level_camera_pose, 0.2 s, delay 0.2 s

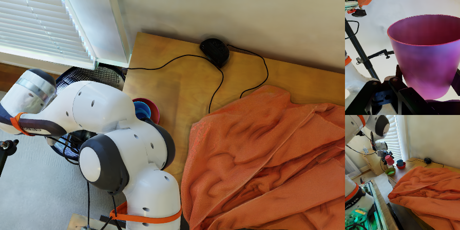R -135 1168 175, 87 -3 -49, 45 -39 81, 63. Camera 1338, 0 97 23, 100 0 0
R466792294587497451545461581063

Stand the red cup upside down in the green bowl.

R468797287583497445553478582024
